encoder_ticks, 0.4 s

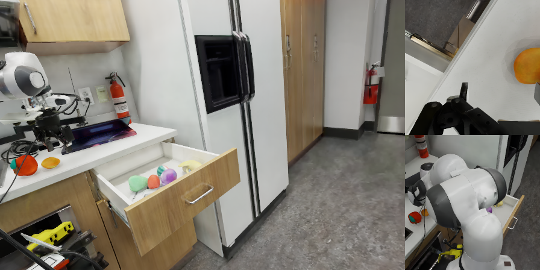R joints 38 4 23 -136 1 148 27, 250 475 264, 3 14 -99, -56 82 10, 80. Camera 185 -437 458, 62 73 -29, 72 -68 -15
2480,2098,2314,497,2058,3731,2353,80

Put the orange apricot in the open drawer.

2531,2079,2340,508,1998,3715,2638,80
